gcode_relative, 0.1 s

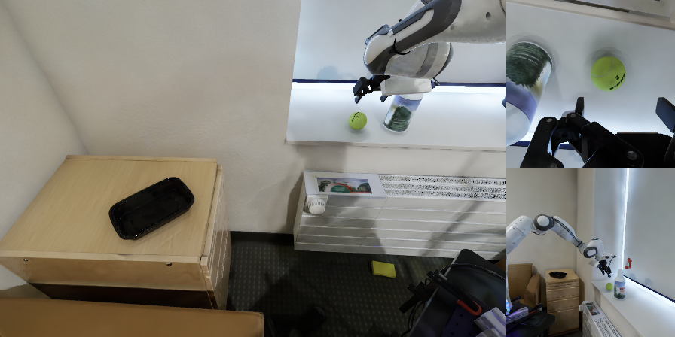R 634 -459 135, 29 -20 -94, 58 81 1, 88. Camera 299 371 605, 53 -47 -70, -67 -75 0

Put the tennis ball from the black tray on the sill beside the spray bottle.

G91 G1 X-0.3 Y-0.1 Z0.5 A0.0 B0.0 C0.0 S88.4
